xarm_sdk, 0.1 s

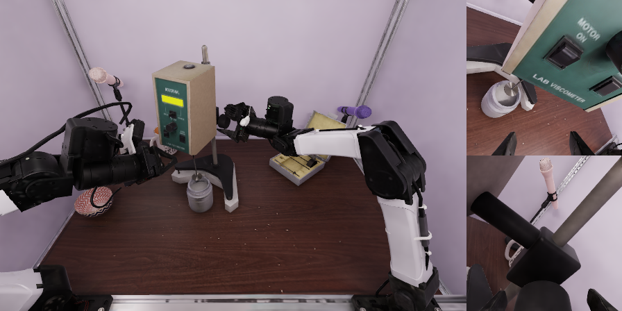R 456 26 282, 42 91 -2, 69 -31 65, 71. L 239 162 286, 68 -57 -46, -25 -77 59, 47. Camera -166 -3 641, 77 0 -63, 0 -100 0
right.set_servo_cartesian([456.3, 25.7, 282.5, 91.4, -49.5, 153.9])
right.set_gripper_position(639)
left.set_servo_cartesian([238.7, 161.7, 285.5, 127.5, -41.6, 23.0])
left.set_gripper_position(420)

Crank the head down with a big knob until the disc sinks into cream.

right.set_servo_cartesian([457.3, 26.4, 275.2, 102.3, -83.9, 143.5])
right.set_gripper_position(646)
left.set_servo_cartesian([238.6, 161.8, 285.5, 127.7, -41.7, 22.9])
left.set_gripper_position(413)
